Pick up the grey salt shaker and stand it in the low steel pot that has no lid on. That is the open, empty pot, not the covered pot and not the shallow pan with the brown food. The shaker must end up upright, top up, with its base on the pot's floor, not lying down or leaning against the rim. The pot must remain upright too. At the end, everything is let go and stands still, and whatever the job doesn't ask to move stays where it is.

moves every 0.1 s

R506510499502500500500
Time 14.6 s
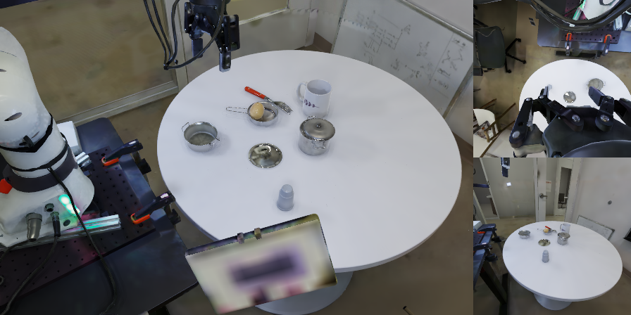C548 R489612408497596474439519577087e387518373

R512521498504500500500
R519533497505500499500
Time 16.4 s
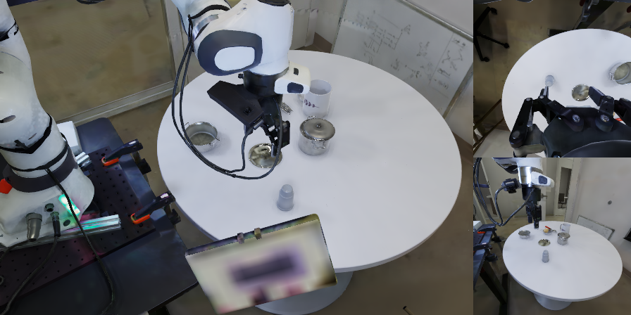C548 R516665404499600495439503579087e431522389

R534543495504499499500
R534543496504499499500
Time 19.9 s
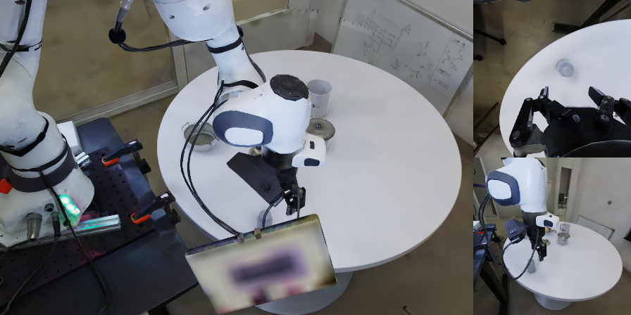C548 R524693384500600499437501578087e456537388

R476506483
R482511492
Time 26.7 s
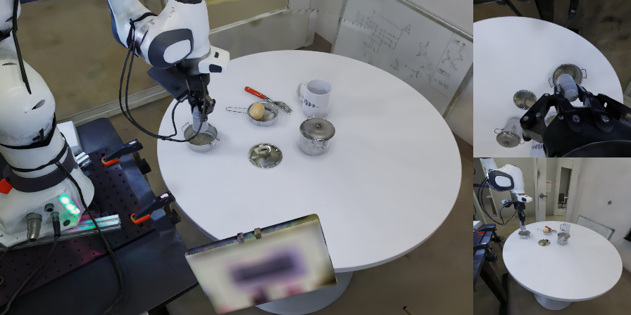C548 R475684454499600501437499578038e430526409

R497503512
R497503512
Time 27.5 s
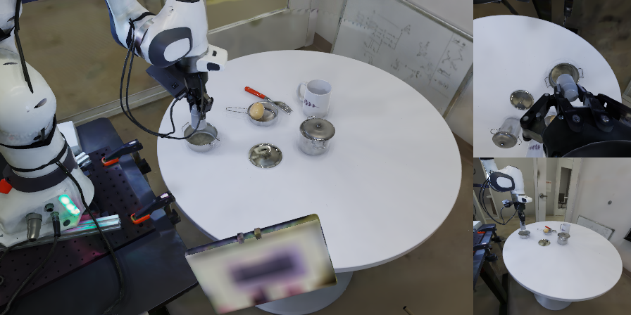C548 R474685457500600501437499578038e430526411

R502500503
hold
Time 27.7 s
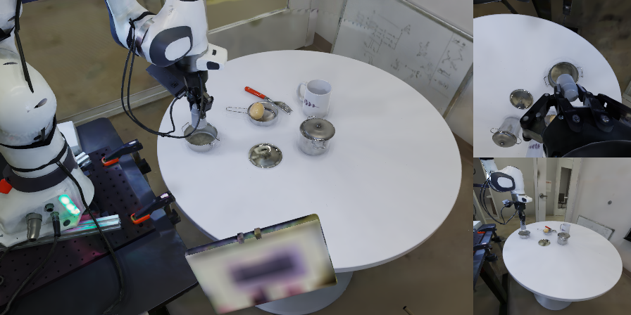C548 R474685458500600501438500578038e430527411

hold
R501500498
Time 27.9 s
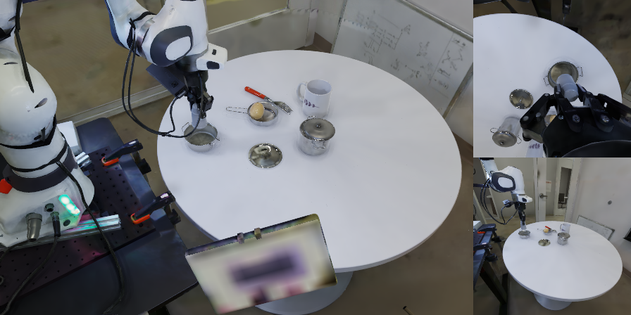C548 R474685458500600500438500578038e430527411

R500500498
R500499498
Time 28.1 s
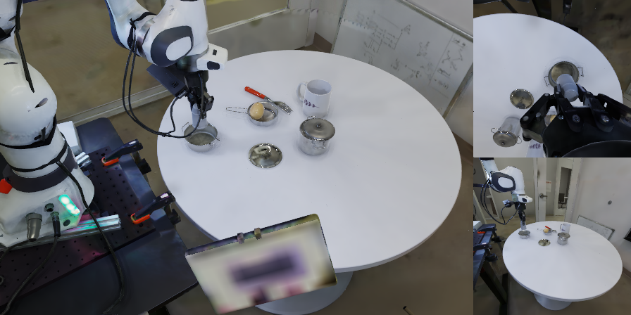C548 R474686458500600500438500578038e431527411

hold
hold
hold
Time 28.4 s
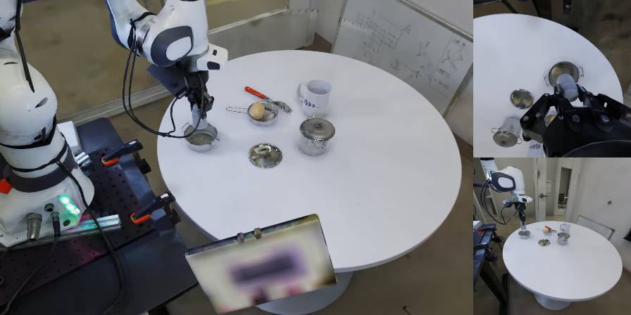C548 R474686458500600500438500578038e431527411

hold
hold
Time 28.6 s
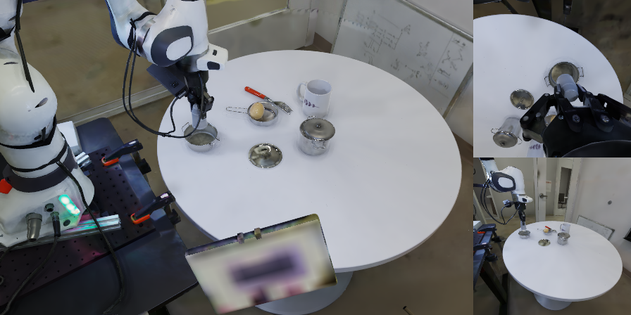C548 R474686458500600500438500578038e431527411

hold
R499514501
R499526502
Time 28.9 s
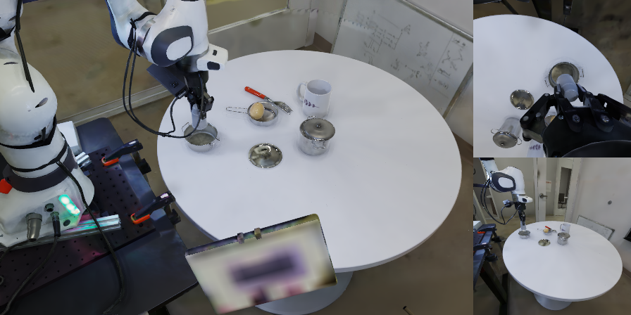C548 R474686457500600499438500578038e431527412

R499529502
R501533504
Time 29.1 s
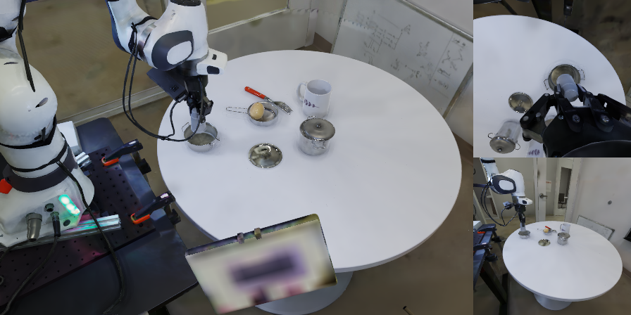C548 R473690457499600498438500578038e433529414

R503532504
R504530505
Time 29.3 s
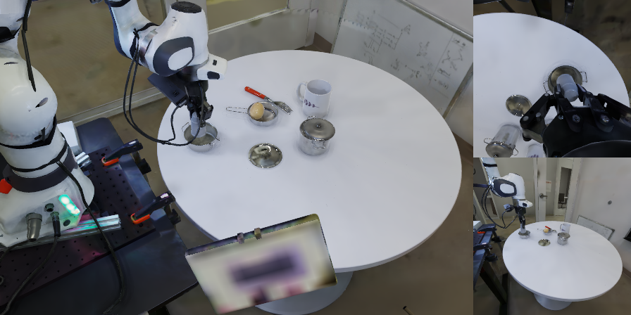C548 R473694457499600498438501578038e435532417

R504526505
R504522504
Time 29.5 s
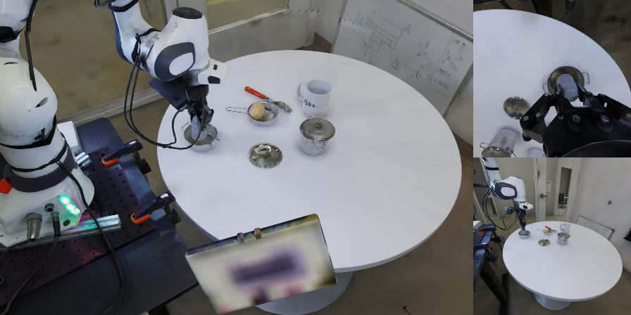C548 R473696457499600498438501578038e437533419

R503517504
R503515504
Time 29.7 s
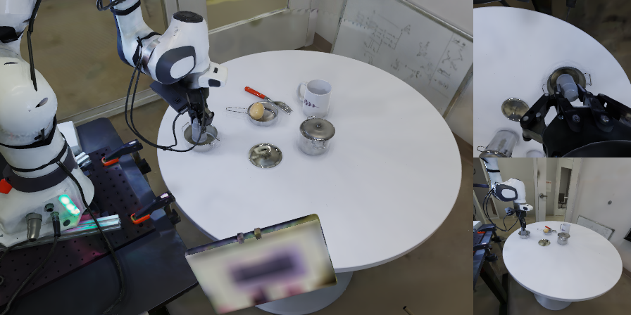C548 R473699457498600498438501578038e438535420

R503513504
R503513503
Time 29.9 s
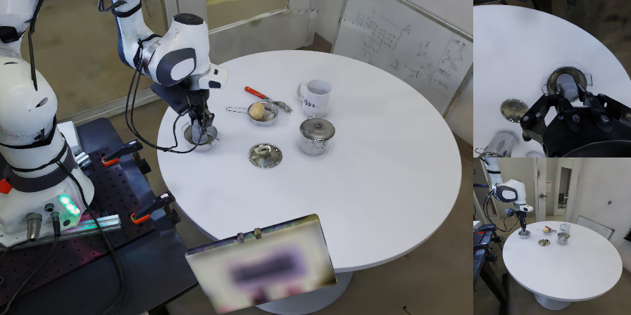C548 R473700457499600498437501578038e439536421

R503514503
R502512503
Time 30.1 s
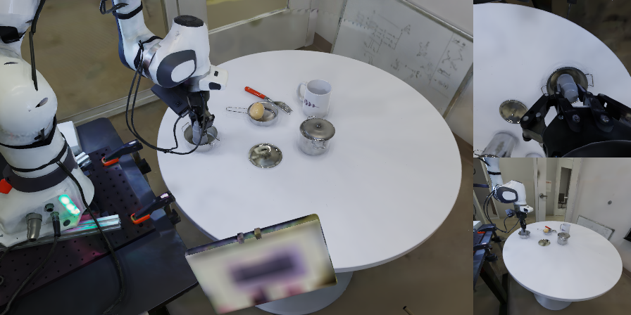C548 R473701457499600498437501578038e440537422

R502510503
R502507503
